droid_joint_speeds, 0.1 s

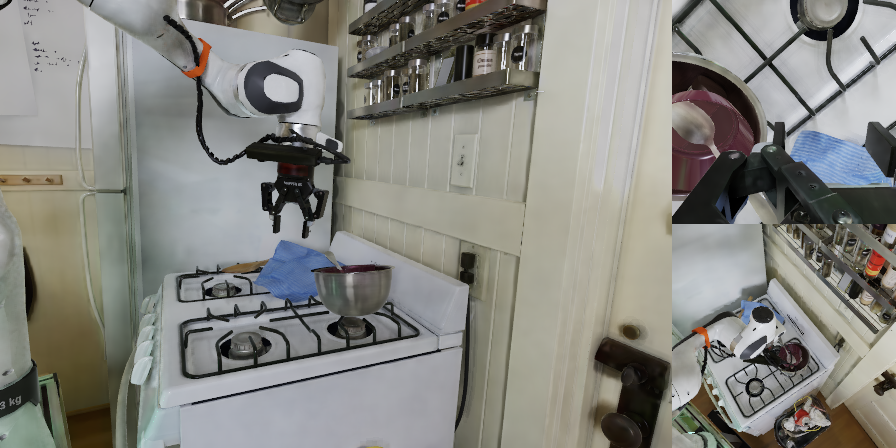R joints 5 -9 -6 -126 3 115 -36, 489 2 193, -4 7 -100, -54 84 8, 61. Camera 62 -640 340, 64 75 -16, 76 -65 4

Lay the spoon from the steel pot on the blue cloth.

[0.07, 0.39, 0.01, 0.45, 0.00, -0.03, -0.59, 0.40]
